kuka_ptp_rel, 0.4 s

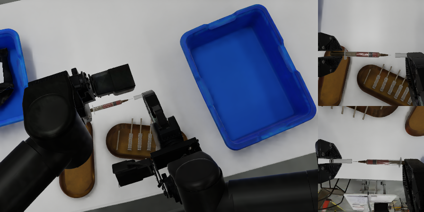R joints -36 -22 92 -92 5 65 -21, 448 -31 126, 82 11 -56, 56 3 83, 8. L joints -47 22 -73 -80 -25 56 -68, 452 119 131, 3 0 -100, -100 -5 -3, 10. Camera 255 -4 1021, 18 -5 -98, -25 -97 0

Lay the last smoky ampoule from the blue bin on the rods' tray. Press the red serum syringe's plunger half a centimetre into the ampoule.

R: GRIP(0.0)
L: PTP_REL {A1 -0.11, A2 -0.72, A3 -0.15, A4 0.54, A5 -0.06, A6 0.21, A7 0.02}
L: GRIP(0.0)
